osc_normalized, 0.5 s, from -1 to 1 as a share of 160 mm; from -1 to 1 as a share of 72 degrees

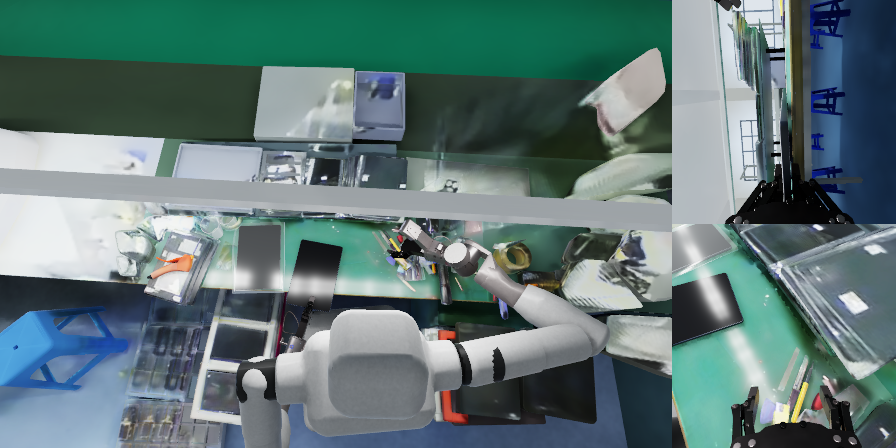R 370 -163 114, 43 55 -72, 79 -61 0, 69. L 218 140 8, 92 -39 0, 1 1 -100, 9. Camera 59 50 1258, 33 -1 -95, -8 -100 -2

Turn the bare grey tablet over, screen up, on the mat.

[0.000, 0.000, 0.000, 0.000, 0.000, 0.000, -1.00, 0.000, -0.003, 0.006, -0.001, -0.005, 0.005, 0.36]
